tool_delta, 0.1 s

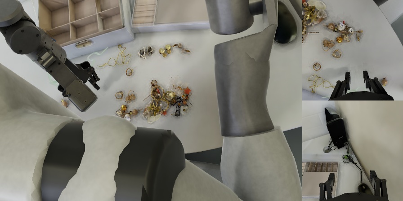R -27 578 525, 6 55 83, 100 -1 -6, 72. L -403 768 369, 7 99 -8, -77 0 -63, 28. Camera 813, -29 88 37, 95 31 0

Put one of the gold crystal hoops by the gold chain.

L514482502500494500501
